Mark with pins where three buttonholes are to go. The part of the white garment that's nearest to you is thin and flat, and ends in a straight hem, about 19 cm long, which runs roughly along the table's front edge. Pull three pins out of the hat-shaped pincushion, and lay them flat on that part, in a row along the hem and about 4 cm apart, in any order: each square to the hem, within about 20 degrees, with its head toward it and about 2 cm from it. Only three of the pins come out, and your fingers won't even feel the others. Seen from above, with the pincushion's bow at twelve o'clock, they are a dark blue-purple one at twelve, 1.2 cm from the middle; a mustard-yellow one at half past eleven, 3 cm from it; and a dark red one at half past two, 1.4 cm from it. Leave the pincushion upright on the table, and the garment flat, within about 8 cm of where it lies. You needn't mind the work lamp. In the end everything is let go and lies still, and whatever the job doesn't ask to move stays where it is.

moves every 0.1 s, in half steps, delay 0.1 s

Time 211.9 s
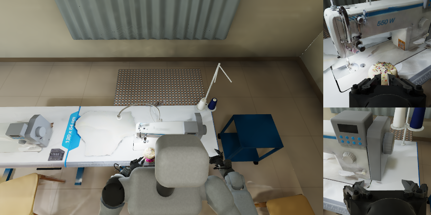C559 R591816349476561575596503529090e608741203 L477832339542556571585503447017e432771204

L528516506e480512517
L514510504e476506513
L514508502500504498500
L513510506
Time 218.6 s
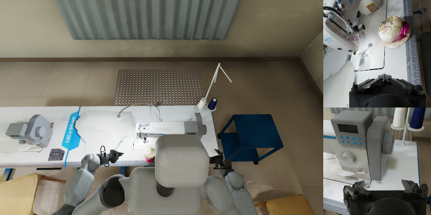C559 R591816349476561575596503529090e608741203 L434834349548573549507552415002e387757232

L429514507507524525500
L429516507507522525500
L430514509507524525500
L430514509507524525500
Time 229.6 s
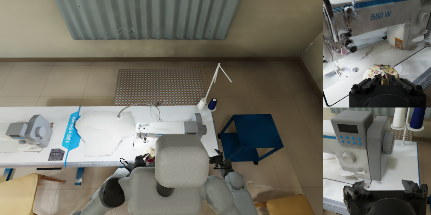C559 R591816349476561575596503529090e608741203 L484841348548554569581503441015e398773231

L504506503
hold
hold
hold
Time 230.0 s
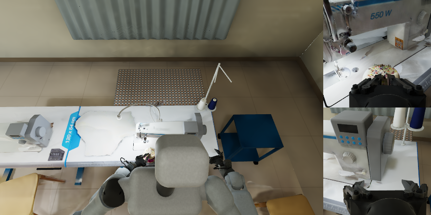C559 R591816349476561575596503529090e608741203 L484842349548554569581503441015e399774232

hold
L500500500500500500486
L500500500500500500486
L500500500500500500493
hold
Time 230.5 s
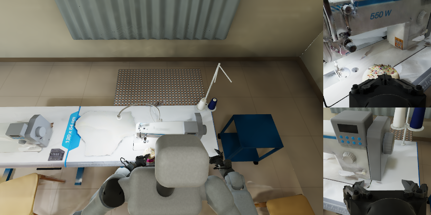C559 R591816349476561575596503529090e608741203 L485842349548554569581503441002e399774232

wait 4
L500492500
L500486500
L500474500
L500466500
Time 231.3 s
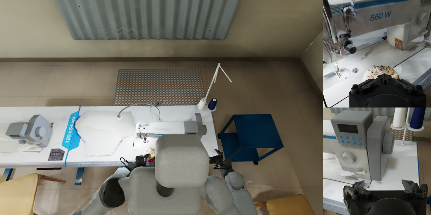C559 R591816349476561575596503529090e608741203 L485840349548554569581503441002e398774232

L498462502
L498462502
L490468499
L484474498
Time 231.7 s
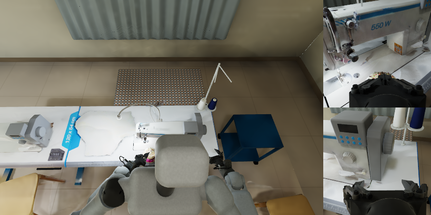C559 R591816349476561575596503529090e608741203 L484834349548554569581503441002e397771231

L488486498
L498494500
hold
hold
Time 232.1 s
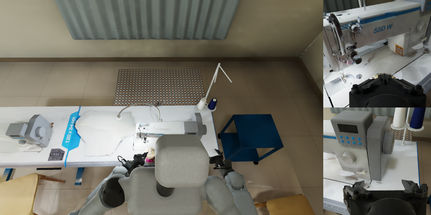C559 R591816349476561575596503529090e608741203 L482831349548554569581503441002e394768231

L484498498501508504500
L466496496505514511500
L443500501507518521500
L440502498507524525500
L433502501509526527500
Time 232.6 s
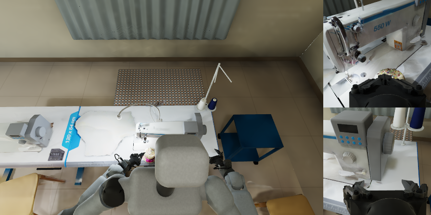C559 R591816349476561575596503529090e608741203 L475831348551556565572513432002e387761234

L433506501509526527500
L435508502509526527500e466444526
L433508503509526527500e473450523
L433508505509526525500
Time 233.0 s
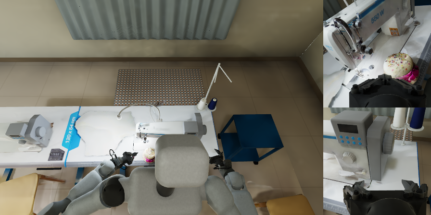C559 R591816349476561575596503529090e608741203 L461831348552562559553530421002e378748241

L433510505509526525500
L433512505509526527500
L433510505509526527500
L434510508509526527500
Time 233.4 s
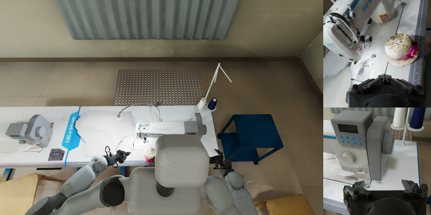C559 R591816349476561575596503529090e608741203 L447833350550569552529544415002e374739245

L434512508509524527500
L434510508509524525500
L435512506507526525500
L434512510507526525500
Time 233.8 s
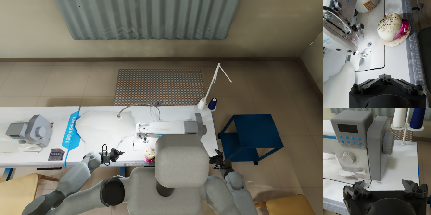C559 R591816349476561575596503529090e608741203 L434835351546575547502552415000e373736247

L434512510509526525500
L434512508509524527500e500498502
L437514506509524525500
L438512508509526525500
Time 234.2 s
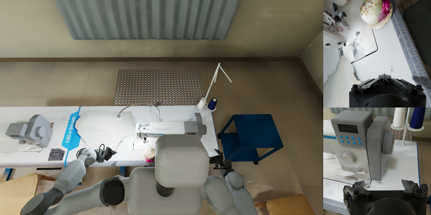C559 R591816349476561575596503529090e608741203 L421837353540581543475555420000e372734249

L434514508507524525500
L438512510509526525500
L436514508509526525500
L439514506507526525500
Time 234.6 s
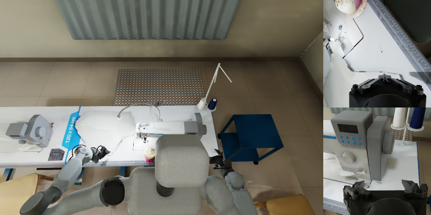C559 R591816349476561575596503529090e608741203 L408839355532585542449553432000e372733250

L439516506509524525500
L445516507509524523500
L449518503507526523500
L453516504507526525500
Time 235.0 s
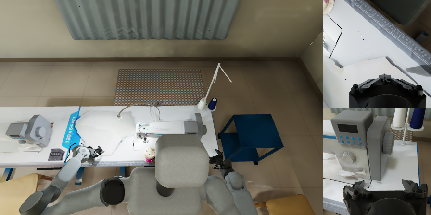C559 R591816349476561575596503529090e608741203 L396842357524588542428545447000e371732251

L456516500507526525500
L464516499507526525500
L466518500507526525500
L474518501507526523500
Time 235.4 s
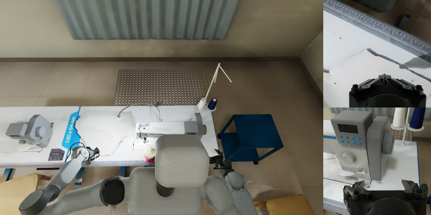C559 R591816349476561575596503529090e608741203 L387844358515589543411531465000e371731252

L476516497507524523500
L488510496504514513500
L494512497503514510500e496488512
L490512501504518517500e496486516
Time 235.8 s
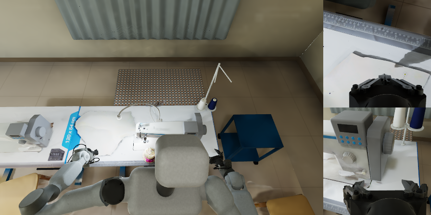C559 R591816349476561575596503529090e608741203 L383847358509589546404519480000e370730253

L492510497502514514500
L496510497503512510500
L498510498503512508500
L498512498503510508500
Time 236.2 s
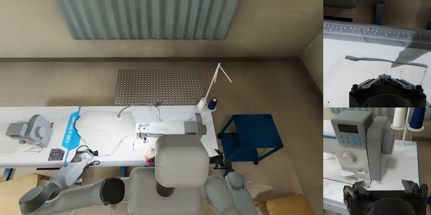C559 R591816349476561575596503529090e608741203 L382848358504588547401510490000e370728255

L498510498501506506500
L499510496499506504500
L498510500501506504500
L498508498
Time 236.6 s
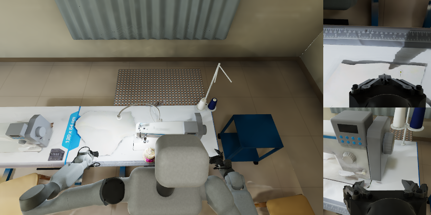C559 R591816349476561575596503529090e608741203 L381850358503587549400505496000e369727257

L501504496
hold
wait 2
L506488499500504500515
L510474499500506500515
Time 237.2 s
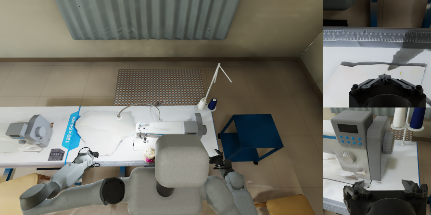C559 R591816349476561575596503529090e608741203 L381851358503587549400505497000e369727258

L520468503502516500513
L530470504502526498500
L532478502500530498500
L532480504500534500500
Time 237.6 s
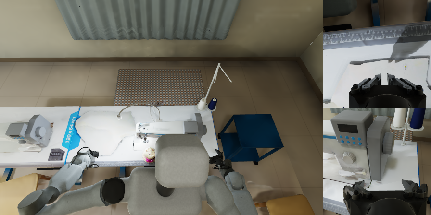C559 R591816349476561575596503529090e608741203 L386845358510587548401505513015e371728251

L532484502500536498500
L532486500502536498500
L528490500502534500500
L534492502500536500500
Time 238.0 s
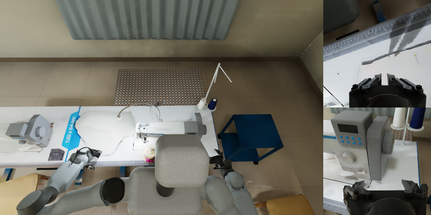C559 R591816349476561575596503529090e608741203 L394842358524587544408505539015e371727251

L534492504500536500500
L532494502502536498500
L532496500502536498500
L532498500500536500500
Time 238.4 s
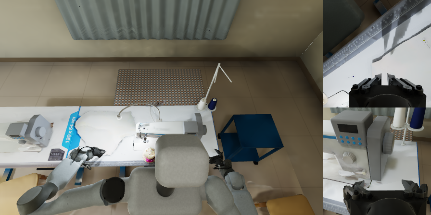C559 R591816349476561575596503529090e608741203 L402841358536586536422506563015e370726256

L534498504500536500500
L534498502500536500500
L532500500500536500500
L534502502500536498500
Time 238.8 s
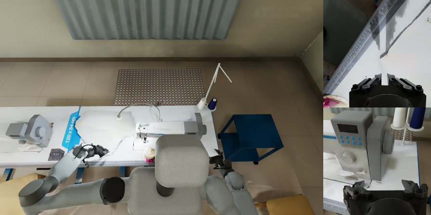C559 R591816349476561575596503529090e608741203 L410840357544586525442506582015e368725263

L534504502500536498500
L532506500500536500500
L533506498500536500500
L533508498500536500500
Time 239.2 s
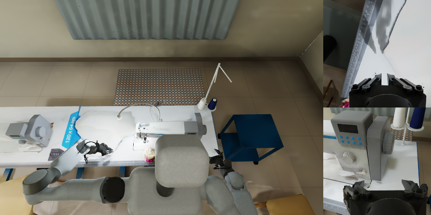C559 R591816349476561575596503529090e608741203 L418841357551585513467506594015e368724274

L531510498500536500500
L533512498500536500500
L528514500500536500500
L525514497500536498500
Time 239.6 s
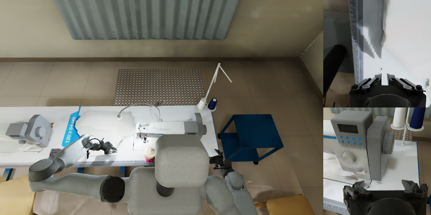C559 R591816349476561575596503529090e608741203 L424842357553585501490505599015e369723285

L510510499500520500500
L506512499500518502500
L510512497500524500500
L512510500500522500500
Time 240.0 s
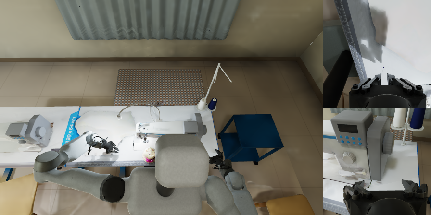C559 R591816349476561575596503529090e608741203 L428845356552585490513504599015e371722295

L504510499500516500500e513492540
L502510498500514500500e513490538
L500510502500512500500
L502508502500510500500
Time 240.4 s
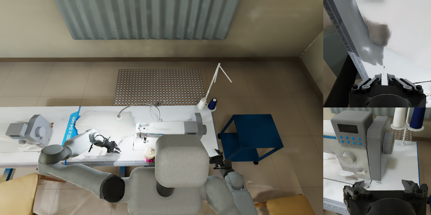C559 R591816349476561575596503529090e608741203 L430846355551584484524504597015e373722303

L500508500500508502500
L500510500500508500500
L500508500
L498504500
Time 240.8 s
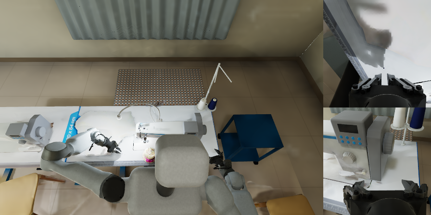C559 R591816349476561575596503529090e608741203 L430848356550584480531504595015e375722307

Le505492509
Le505492509
hold
L504498503
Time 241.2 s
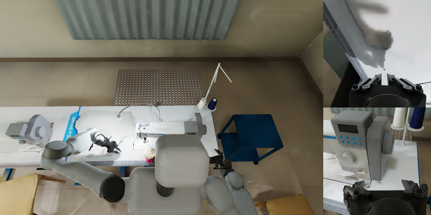C559 R591816349476561575596503529090e608741203 L430848356550584480531504595015e375721308

hold
hold
hold
hold
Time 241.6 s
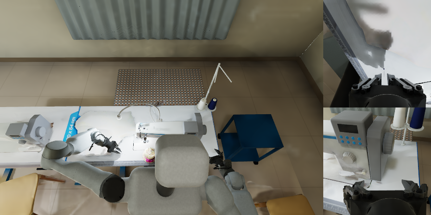C559 R591816349476561575596503529090e608741203 L430848356550584480531504595015e375721308

hold
L502504500
L502508500
L500510498
L500512498
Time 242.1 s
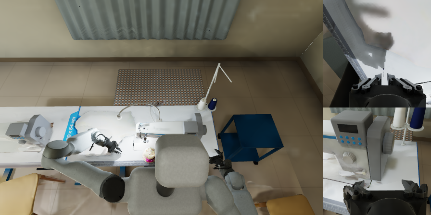C559 R591816349476561575596503529090e608741203 L431849356550584480531504595015e376721309

L500512498
L500510498
L500510500e508494517
L500512498e510494519
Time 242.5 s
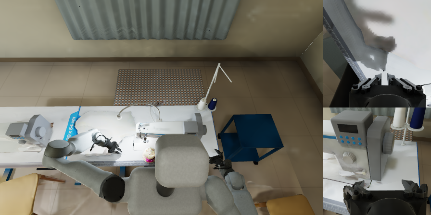C559 R591816349476561575596503529090e608741203 L431851356550584480531504595015e376722310

L498510498
L498508500
L500506500
L498506500
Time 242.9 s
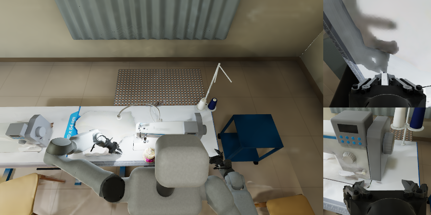C559 R591816349476561575596503529090e608741203 L431853355550584480531504595015e378721313

L498504500
L498504500
L500504500
L500506500e506496513
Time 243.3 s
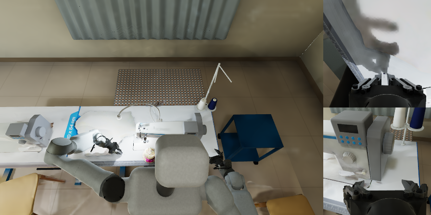C559 R591816349476561575596503529090e608741203 L431854355550584480531504595015e378722313

L500506502e506496513
L496504501
L500500500
L500500500
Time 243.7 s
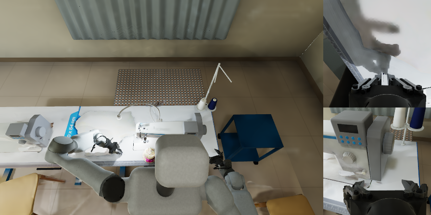C559 R591816349476561575596503529090e608741203 L432854356550584480531504595015e379721315

hold
hold
L496504499500500500485
L494508499500502500485
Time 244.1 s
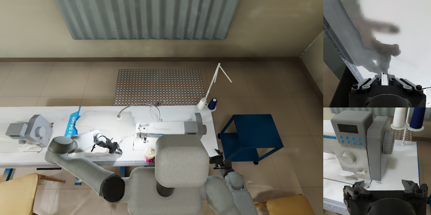C559 R591816349476561575596503529090e608741203 L432854356550584480531504595012e379721315

L494508499500502500493
L496506499
L494506497
L494504497
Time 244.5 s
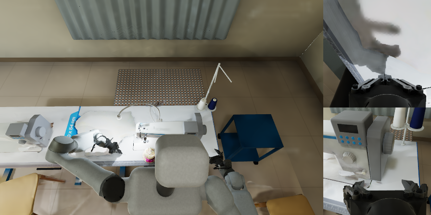C559 R591816349476561575596503529090e608741203 L432854356550584480532504595002e379722315

L494498497
L494492497
L496486497
L500480500
L500478500
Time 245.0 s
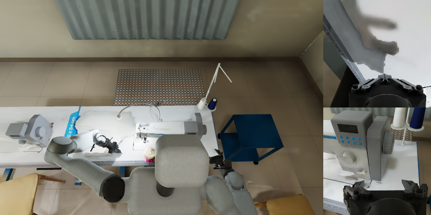C559 R591816349476561575596503529090e608741203 L431852355550584480532504595002e378721314

L500478500
L500488498
L500496498
hold
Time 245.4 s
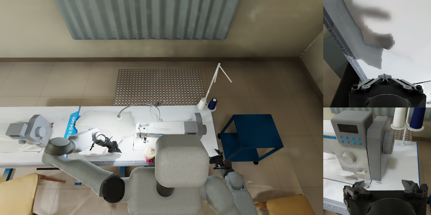C559 R591816349476561575596503529090e608741203 L431849356550584480532504595002e377719311

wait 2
L488490498500490500500
L478478499500482502500
L470480500498472502500
L471482502500464500500
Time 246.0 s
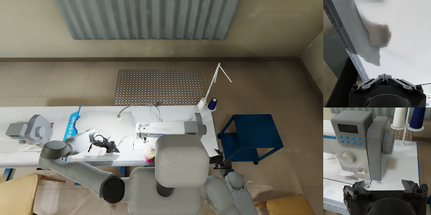C559 R591816349476561575596503529090e608741203 L428847356551585485522505597002e375718305

L466490500500462500500
L468492500500462498500e482500439
L467492504500462500500
L466494502498462502500
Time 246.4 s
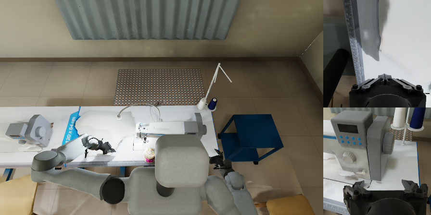C559 R591816349476561575596503529090e608741203 L420845356553585499494505600002e370718292

L467494502500462500500
L467494504502462500500
L466496502500462500500
L467496504500462498500
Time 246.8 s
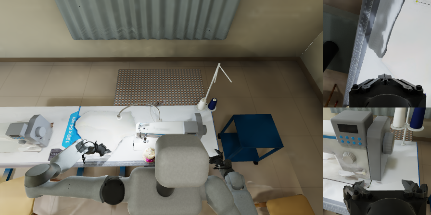C559 R591816349476561575596503529090e608741203 L413844357550586511469506595002e368721279

L467496506500462500500
L465496505500462500500
L467494508502464500500
L465498505502462500500
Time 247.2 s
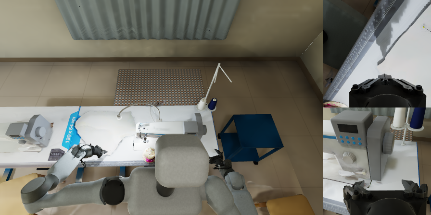C559 R591816349476561575596503529090e608741203 L404844357544586526441506580002e369727263

L467500506502462500500
L465500504500462500500
L465500504500462500500
L465502505500464502500
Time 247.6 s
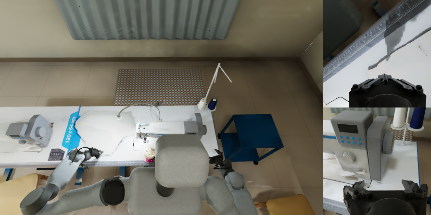C559 R591816349476561575596503529090e608741203 L397845357536586536422506563002e370731254

L467504504500464502500
L467506504500462500500
L470510500500462500500
L474510501500464500500
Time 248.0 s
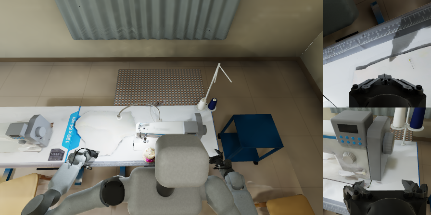C559 R591816349476561575596503529090e608741203 L387846358522587545406505535002e373736247

L490506501500480500500e500500498
L490506503500482500500e497494506
L486508502500476502500
L490510497500480502500
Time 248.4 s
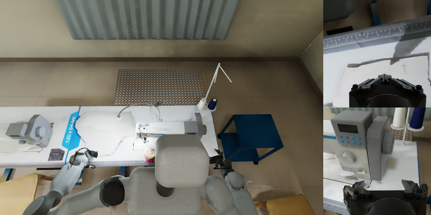C559 R591816349476561575596503529090e608741203 L383848358512587548401505516002e374738246

L498508500500486500500
L494506501500486500500e494492513
L494508501500486500500e492486517
L496508497500492500500
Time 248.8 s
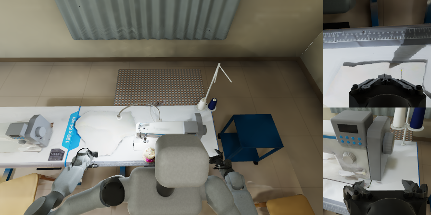C559 R591816349476561575596503529090e608741203 L382849358506587549400505504002e374739246

L498508498500494500500
L496508501500492500500
L498506502500494500500
Le494490511
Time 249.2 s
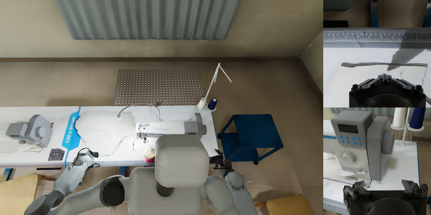C559 R591816349476561575596503529090e608741203 L381851358504587549400505499002e373739247

Le495488509
hold
hold
hold
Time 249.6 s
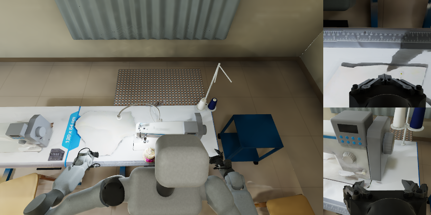C559 R591816349476561575596503529090e608741203 L381851358503587549400505498002e373738249

L498500500500500500515
L498500500500500500515
L500492500498496498511
L504486499497492494500
L516470498496486485500
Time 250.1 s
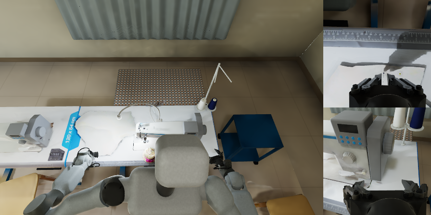C559 R591816349476561575596503529090e608741203 L381850358503588548400506496015e373738248

L525462495495480479500e504494484
L539456497495476477500e501488490
L551460493493476477500
L564466492493476475500
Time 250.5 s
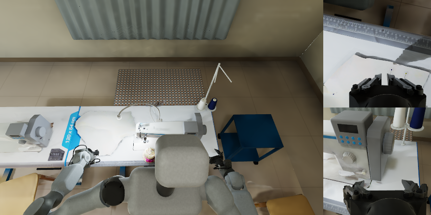C559 R591816349476561575596503529090e608741203 L386844356509589545405521479015e374737245

L563468494493474473500e498492500
L565470496493474473500e493482509
L564478492491476475500
L568482491491476475500
